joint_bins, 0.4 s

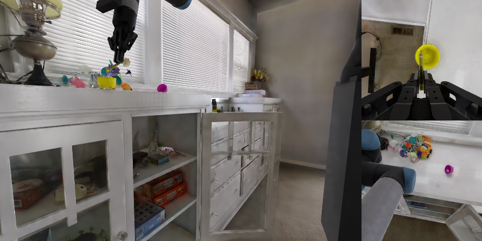R joints -190 -62 91 -119 -77 -97, 665 70 496, 3 21 -98, 100 -6 2, 7. Camera 188 500 352, 48 -87 -11, -87 -49 0

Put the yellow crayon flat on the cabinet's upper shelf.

107 87 169 120 156 141 0
